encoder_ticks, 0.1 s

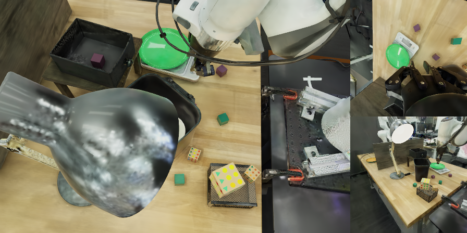R joints -19 0 4 -155 -52 165 11, 437 -109 149, 19 -28 -94, -34 88 -34, 37. Camera 439 331 691, 4 -44 -90, -99 -13 2
1833,2047,2091,289,1457,3923,2173,37

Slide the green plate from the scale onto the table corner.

1832,2173,2068,389,1234,3935,2327,22
